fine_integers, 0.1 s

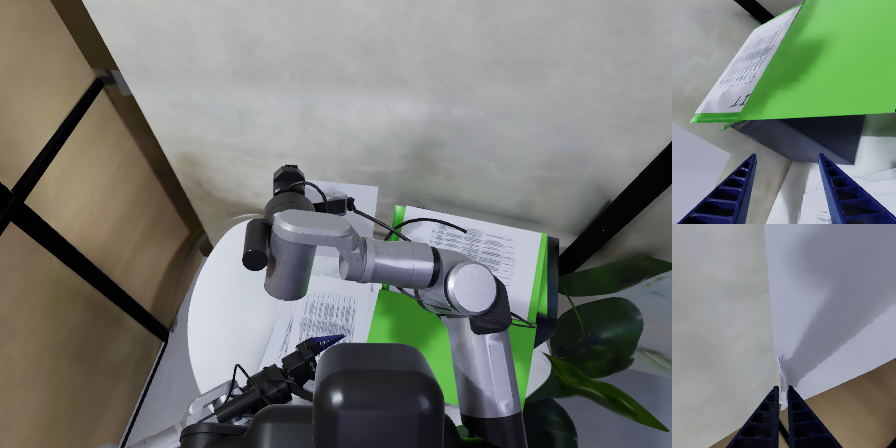R 509 123 563, 84 6 -54, -55 6 -84, 9. L 264 7 242, 48 -88 -8, -57 -24 -78, 52. Camera -12 19 1306, 50 0 -87, 0 -100 -1
50905,12265,56312,-15720,16192,-7885,884,26393,664,24219,12271,-18637,20454,5190

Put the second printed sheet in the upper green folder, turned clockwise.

51315,12166,56687,-15619,16164,-7882,0,26347,-73,24409,11778,-18844,20567,5300
